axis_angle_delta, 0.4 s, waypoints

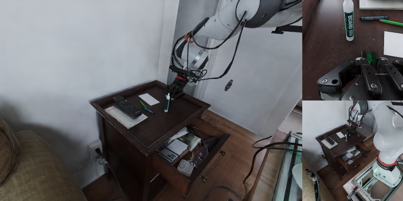R 604 -125 268, -6 76 -64, 100 8 0, 16. Camera 185 462 691, 58 -62 -52, -69 -72 8

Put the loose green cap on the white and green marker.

position: -4.0 0.4 13.3; rotation: 0.09 0.10 0.99 0.2; gripper: 0.0
